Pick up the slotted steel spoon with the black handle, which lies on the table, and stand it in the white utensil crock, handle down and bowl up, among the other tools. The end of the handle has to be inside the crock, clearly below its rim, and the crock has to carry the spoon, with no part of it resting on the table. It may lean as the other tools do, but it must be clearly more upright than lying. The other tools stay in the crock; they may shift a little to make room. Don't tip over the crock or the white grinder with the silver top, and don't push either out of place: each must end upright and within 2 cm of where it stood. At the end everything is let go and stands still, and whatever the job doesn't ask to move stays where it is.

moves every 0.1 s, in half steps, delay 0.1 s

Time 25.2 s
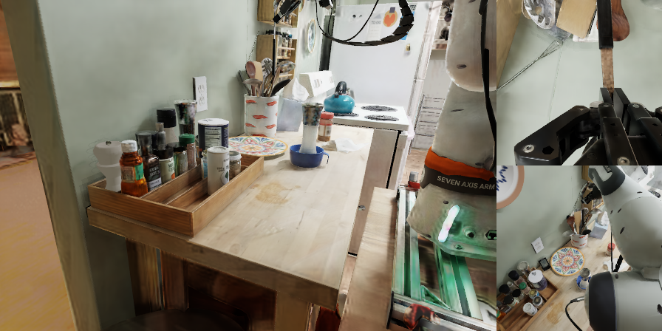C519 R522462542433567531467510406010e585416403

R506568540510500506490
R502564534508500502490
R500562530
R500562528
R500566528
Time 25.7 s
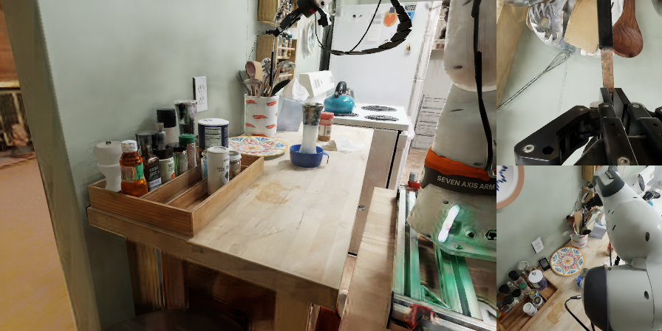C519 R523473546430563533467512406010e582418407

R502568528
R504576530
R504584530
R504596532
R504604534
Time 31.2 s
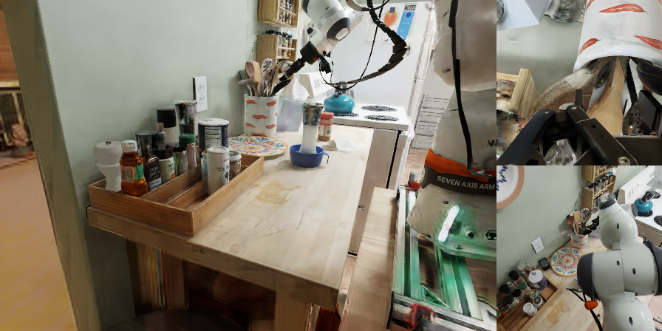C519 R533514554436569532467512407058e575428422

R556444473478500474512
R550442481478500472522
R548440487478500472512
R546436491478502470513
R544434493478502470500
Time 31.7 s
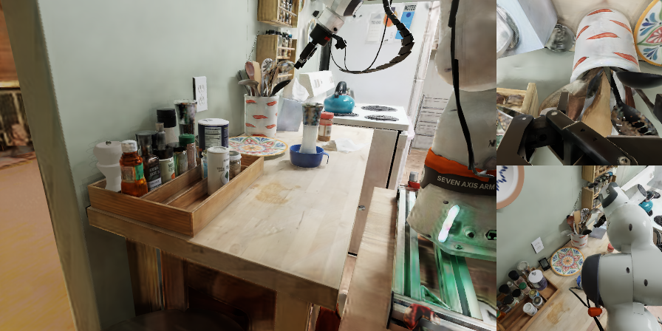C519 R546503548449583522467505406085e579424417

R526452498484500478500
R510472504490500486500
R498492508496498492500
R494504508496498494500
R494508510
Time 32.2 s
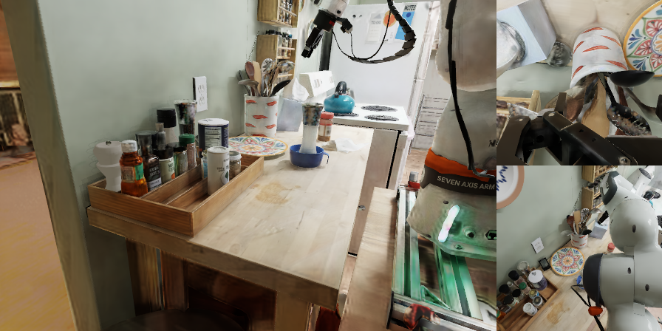C519 R552494546459590515466500406088e580424417

R494506510
R496506512
R498504510
R500502508
R502498504
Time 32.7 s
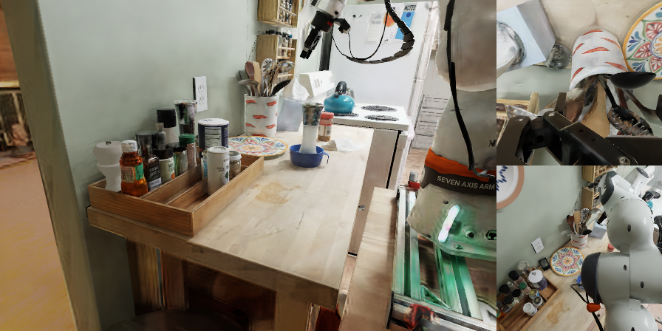C519 R551495547461591513467500406088e579425418

hold
R502496498
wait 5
R498500496
R498500496
R498500496
R498500496
R498500496
R498500496
R498498496
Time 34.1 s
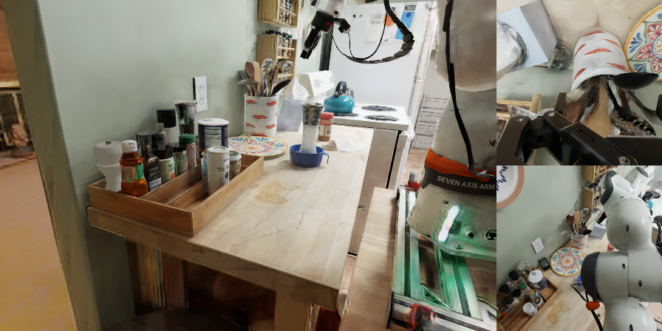C519 R551495548462591513467500406088e578426419

R498498496
hold
hold
hold
hold
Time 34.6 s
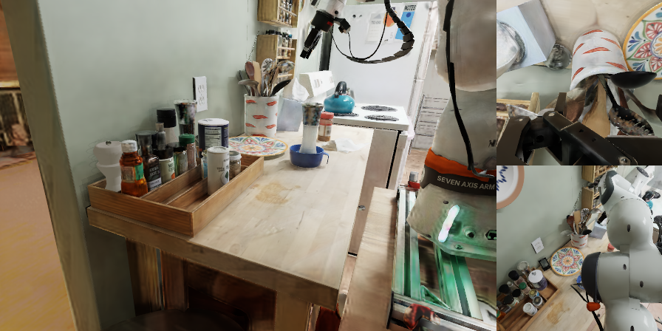C519 R551495547461591513467500406088e579425419

done
